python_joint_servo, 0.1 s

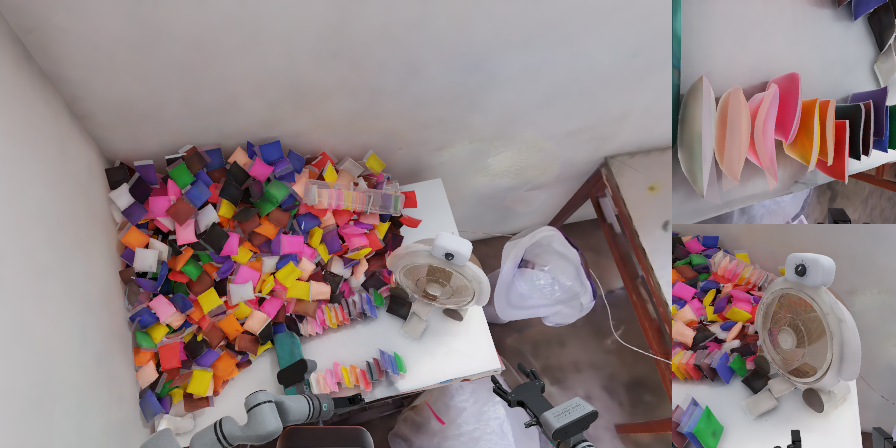R joints -19 102 -23 -99 -90 -106 118, 236 -422 207, 77 30 -56, 37 -93 1, 64. L joints -19 -119 135 109 146 63 -259, 204 -100 57, 13 -66 -74, 21 -71 67, 0. Camera 64 -21 1300, 45 -2 -89, -2 -100 1
right.servo_j([-0.333, 1.775, -0.396, -1.736, -1.573, -1.846, 2.066])
right.gripper.move(0.064)
left.servo_j([-0.334, -2.072, 2.360, 1.904, 2.547, 1.108, -4.519])
left.gripper.move(0.000)

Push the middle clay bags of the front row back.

left.servo_j([-0.339, -2.112, 2.429, 1.793, 2.582, 0.984, -4.515])
